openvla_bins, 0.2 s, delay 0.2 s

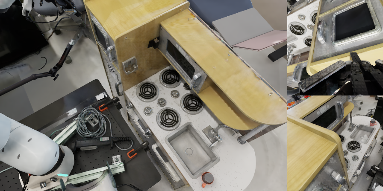R -266 -331 891, 52 32 79, -14 -88 45, 0. Camera 1149, 0 -44 -90

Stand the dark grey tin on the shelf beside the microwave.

129 134 105 139 115 145 0
